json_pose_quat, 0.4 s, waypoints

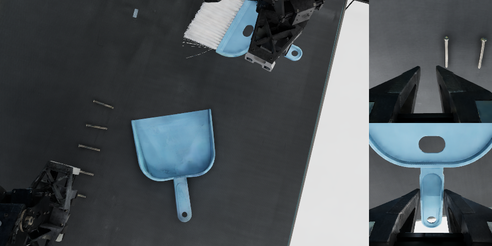R -194 -252 92, -9 2 -100, -24 -97 0, 24. L 82 128 44, -1 3 -100, 0 -100 -3, 16. Camera -109 8 693, 5 -13 -99, -96 -27 -1
{"right": {"position": [-0.194, -0.252, 0.092], "rotation": [0.006, -0.991, 0.123, 0.047], "gripper": 0.024}, "left": {"position": [0.082, 0.128, 0.044], "rotation": [0.013, -1.000, 0.001, 0.003], "gripper": 0.016}}

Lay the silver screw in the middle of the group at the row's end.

{"right": {"position": [-0.173, -0.192, 0.091], "rotation": [0.014, -0.974, 0.220, 0.056], "gripper": 0.000}, "left": {"position": [0.098, 0.176, 0.081], "rotation": [-0.001, -1.000, -0.004, -0.002], "gripper": 0.017}}
